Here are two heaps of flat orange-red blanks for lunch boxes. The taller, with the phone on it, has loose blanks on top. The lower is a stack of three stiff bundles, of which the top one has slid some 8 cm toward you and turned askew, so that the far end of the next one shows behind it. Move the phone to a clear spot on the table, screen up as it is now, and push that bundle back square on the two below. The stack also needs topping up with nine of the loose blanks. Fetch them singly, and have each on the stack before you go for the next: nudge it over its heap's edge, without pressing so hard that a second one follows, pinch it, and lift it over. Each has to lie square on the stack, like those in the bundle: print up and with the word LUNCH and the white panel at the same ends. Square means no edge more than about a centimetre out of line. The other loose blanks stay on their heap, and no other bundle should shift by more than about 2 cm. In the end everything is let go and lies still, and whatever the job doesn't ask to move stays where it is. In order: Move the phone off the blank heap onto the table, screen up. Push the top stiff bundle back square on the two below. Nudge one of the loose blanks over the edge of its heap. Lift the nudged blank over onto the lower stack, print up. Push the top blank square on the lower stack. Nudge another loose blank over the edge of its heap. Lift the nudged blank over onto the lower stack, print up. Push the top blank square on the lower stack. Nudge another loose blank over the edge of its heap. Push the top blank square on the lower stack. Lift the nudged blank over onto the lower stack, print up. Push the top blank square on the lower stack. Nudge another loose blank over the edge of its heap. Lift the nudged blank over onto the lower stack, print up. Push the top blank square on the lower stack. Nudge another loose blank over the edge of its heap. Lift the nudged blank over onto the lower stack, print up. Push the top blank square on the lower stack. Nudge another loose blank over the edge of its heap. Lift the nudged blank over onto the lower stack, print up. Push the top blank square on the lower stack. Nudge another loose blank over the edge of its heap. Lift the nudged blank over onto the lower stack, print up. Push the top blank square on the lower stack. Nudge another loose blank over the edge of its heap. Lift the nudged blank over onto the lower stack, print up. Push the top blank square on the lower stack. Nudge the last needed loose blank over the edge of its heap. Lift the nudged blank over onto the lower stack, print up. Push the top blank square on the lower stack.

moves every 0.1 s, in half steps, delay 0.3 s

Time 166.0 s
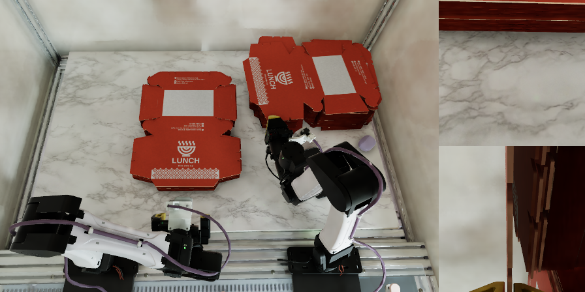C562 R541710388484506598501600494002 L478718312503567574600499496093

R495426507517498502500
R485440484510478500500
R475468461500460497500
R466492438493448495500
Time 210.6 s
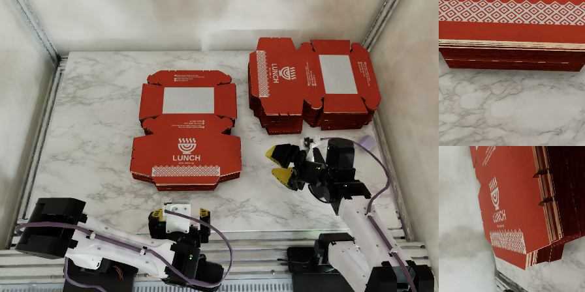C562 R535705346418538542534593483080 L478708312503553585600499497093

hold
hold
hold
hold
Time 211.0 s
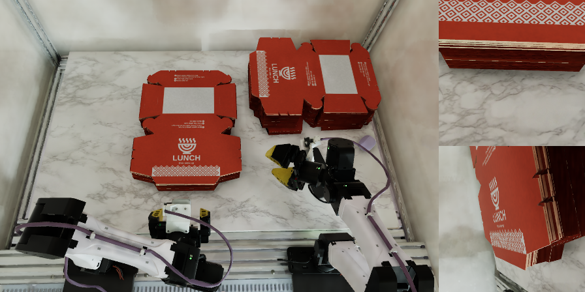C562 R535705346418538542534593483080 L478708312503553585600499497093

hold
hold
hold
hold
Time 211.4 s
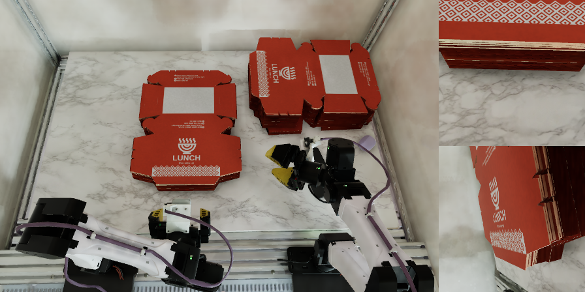C562 R535705346418538542534593483080 L478708312503553585600500497093

hold
hold
hold
hold
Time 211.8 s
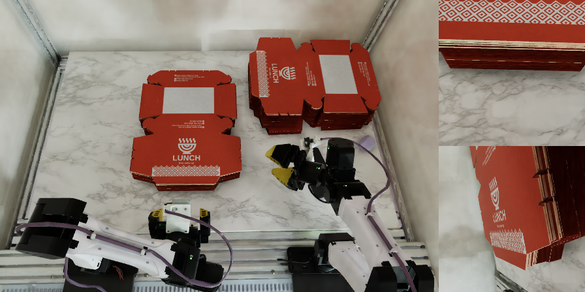C562 R535705346418538542534593483080 L478708312503553585600500497093

done
